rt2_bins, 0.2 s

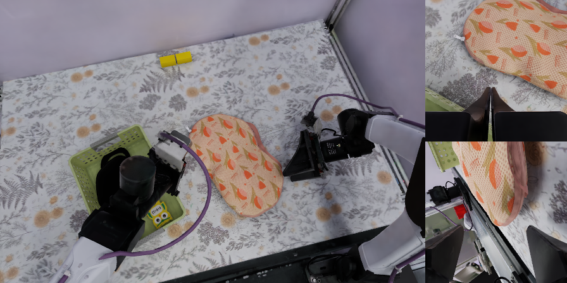R 262 -242 68, 12 87 -48, -9 -47 -88, 76. L 338 29 144, 60 -61 -52, -72 -70 0, 0. Camera 149 -3 772, 33 -8 -94, -24 -97 0

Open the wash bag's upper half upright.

0 130 136 128 128 128 128 33 128 128 128 128 128 128 255
